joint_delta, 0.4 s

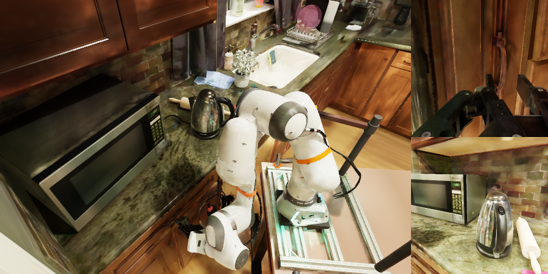R joints 3 29 32 -139 -105 110 69, 493 140 -102, 70 -52 -49, -40 29 -87, 34. Camera 344 591 843, 6 -72 -69, -100 -9 0

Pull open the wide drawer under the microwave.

R493533471526464512502501
